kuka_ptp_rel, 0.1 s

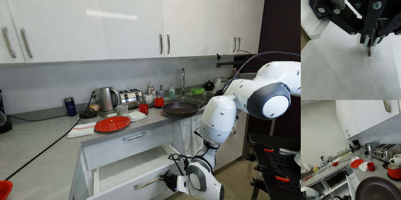R joints 31 76 -7 -93 -139 123 87, 658 173 -268, 93 -16 -34, 34 -5 94, 10. Camera 371 700 380, 51 -83 -24, -86 -50 -8

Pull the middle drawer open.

PTP_REL {A1 0.94, A2 -0.36, A3 0.77, A4 -1.35, A5 0.85, A6 -1.45, A7 0.24}
GRIP(0.0)
